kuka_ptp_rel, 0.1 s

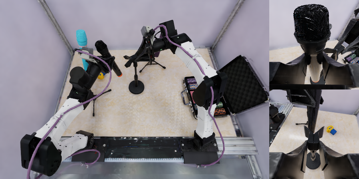R joints 24 118 122 -44 -72 -41, 387 30 316, -18 97 -18, 98 18 1, 26. L joints -15 63 42 31 12 -16, 371 165 339, 88 -44 15, -47 -85 25, 36. Camera -109 18 862, 49 3 -87, 0 -100 -4

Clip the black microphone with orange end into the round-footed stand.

R: PTP_REL {A1 0.00, A2 0.18, A3 0.28, A4 -0.11, A5 0.00, A6 -0.01}
R: GRIP(14.5)
L: PTP_REL {A1 -0.10, A2 -0.04, A3 -0.11, A4 0.04, A5 -0.21, A6 -0.04}
L: GRIP(25.1)
